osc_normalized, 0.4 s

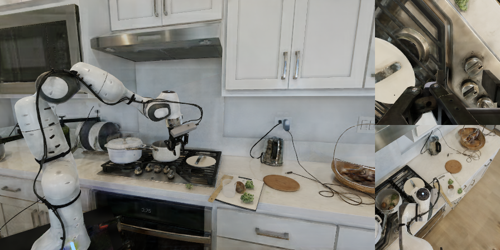R 544 29 186, 22 11 -97, -98 4 -22, 50. Camera 54 -817 515, 54 83 -18, 84 -55 -1

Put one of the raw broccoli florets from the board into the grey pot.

[0.153, -0.317, 0.101, 0.081, -0.020, -0.437, -0.15]
